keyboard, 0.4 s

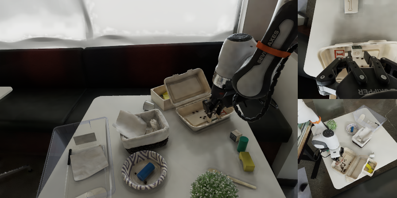R 238 529 646, -7 99 16, -93 -1 -37, 42. Camera 581, -4 56 83, 100 8 0

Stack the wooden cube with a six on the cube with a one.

> a1 f11 w2
